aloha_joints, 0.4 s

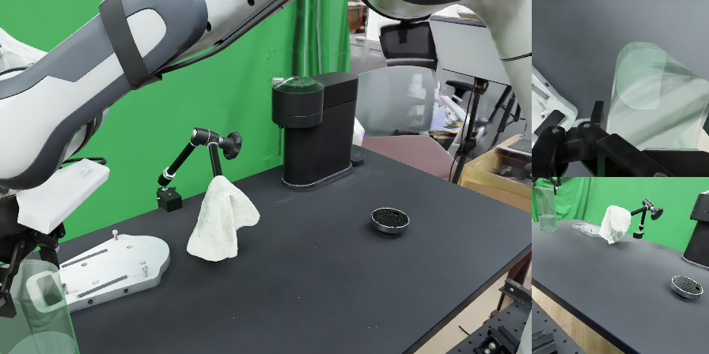R joints 26 32 23 -95 -13 126 8, 474 494 188, 1 2 -100, -71 70 1, 83. Camera -80 487 596, 73 -51 -46, -57 -82 0
[0.460, 0.561, 0.404, -1.652, -0.232, 2.197, 0.137, 1.00]

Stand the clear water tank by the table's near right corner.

[0.490, 0.606, 0.384, -1.584, -0.248, 2.153, 0.136, 1.00]
